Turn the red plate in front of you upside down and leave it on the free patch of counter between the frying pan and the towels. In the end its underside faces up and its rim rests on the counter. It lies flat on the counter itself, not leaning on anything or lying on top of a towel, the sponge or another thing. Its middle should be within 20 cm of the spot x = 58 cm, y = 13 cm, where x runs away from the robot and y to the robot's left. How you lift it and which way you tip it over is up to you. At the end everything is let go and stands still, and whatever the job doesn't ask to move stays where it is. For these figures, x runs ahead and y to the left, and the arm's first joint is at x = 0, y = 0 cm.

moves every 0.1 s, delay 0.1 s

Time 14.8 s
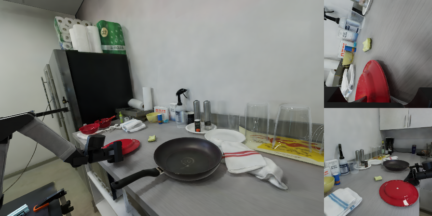C512 R432592426554536576507588452044

R506496466486501500500
R505494463488502500500
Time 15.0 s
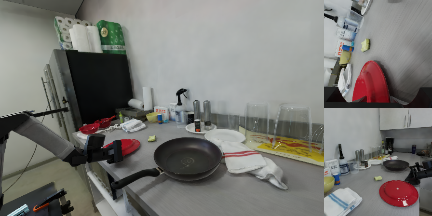C512 R432592424554539575510585449045

R502483463492501501500
R495473466494500502500
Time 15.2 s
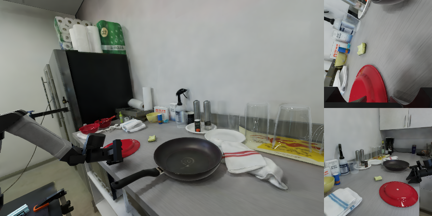C512 R436591417557542571510582443046

R487463471495498503500
R482458476496498504500
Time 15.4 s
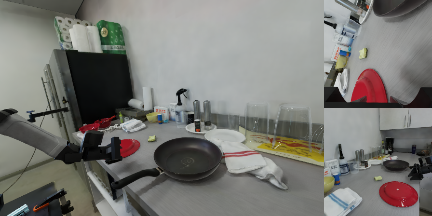C512 R437585412559541570511581443046

R483472484496498505500
R487485492496498506500
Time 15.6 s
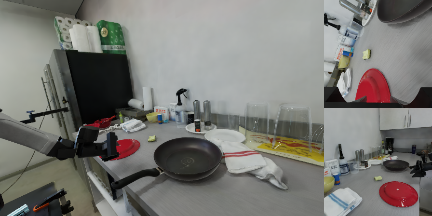C512 R436579408559541570512581442046

R491497496496499506500
R492501496496499506500
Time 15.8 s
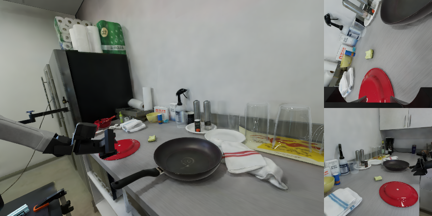C512 R435577408558542570512581442046

R494498497497499504500
R495496498498500503500
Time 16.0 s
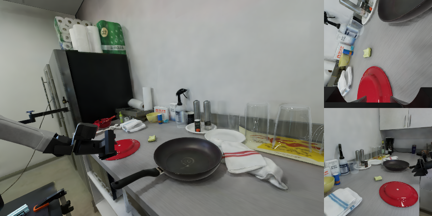C512 R434578407557544570510580441046

R496494498
R497495498
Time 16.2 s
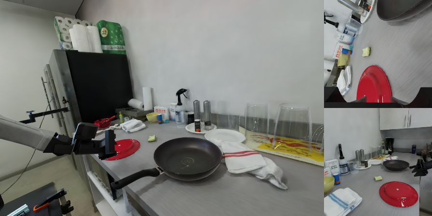C512 R433578407556546569509580440046

R498495499
R499497500
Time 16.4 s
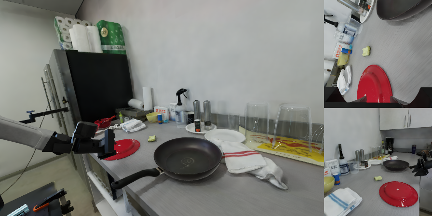C512 R433577407556546569509580440046

hold
hold
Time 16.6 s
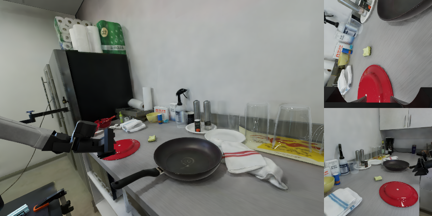C512 R433576407555546569509579440046

hold
hold
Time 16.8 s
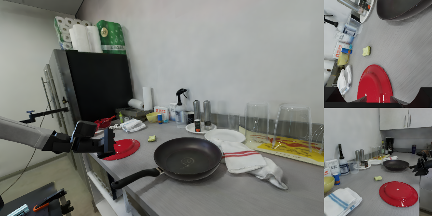C512 R433576407555547569508579440046

hold
hold
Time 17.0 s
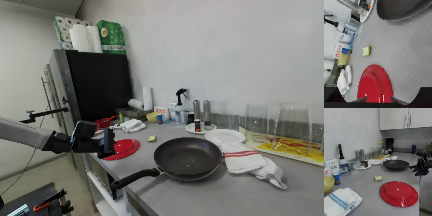C512 R433576407555547569508579440046

hold
hold
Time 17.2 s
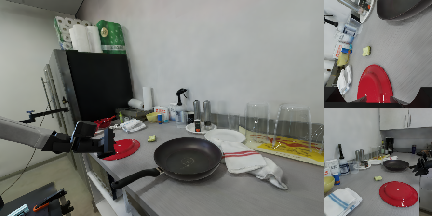C512 R433576407555547569508579440046

hold
hold
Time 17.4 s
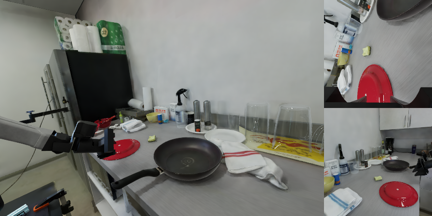C512 R433576407555547569508579440046

hold
hold
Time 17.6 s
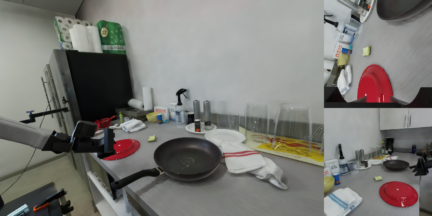C512 R433576407555547569508579440046

hold
hold
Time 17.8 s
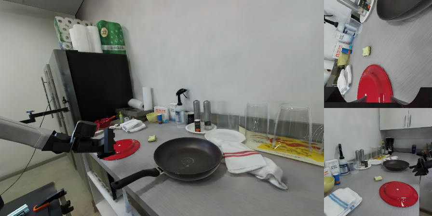C512 R433576407555547569508579440046

done
